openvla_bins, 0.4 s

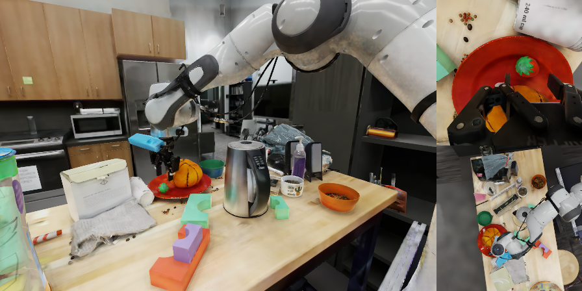R -207 119 740, -6 95 30, -83 -22 52, 62. Camera 370, -2 -97 -25

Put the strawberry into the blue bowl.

126 142 133 128 128 128 180
